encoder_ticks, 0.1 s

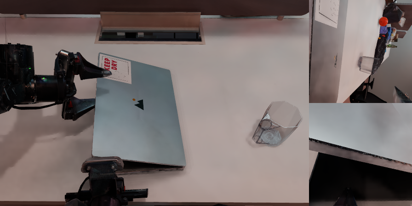R joints 66 131 72 18 56 37, 324 93 22, 93 6 -37, 5 -100 -2, 0. L joints -4 115 78 -1 56 -56, 474 111 142, 34 -87 -36, 16 -33 93, 88. Camera 72 -10 603, 61 0 -79, -1 -100 0
2801,3535,2872,2254,2689,2464,0,1998,3361,2938,2034,2683,1408,88

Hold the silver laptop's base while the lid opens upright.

2798,3541,2872,2239,2648,2462,0,1969,3319,2924,2107,2643,1318,88
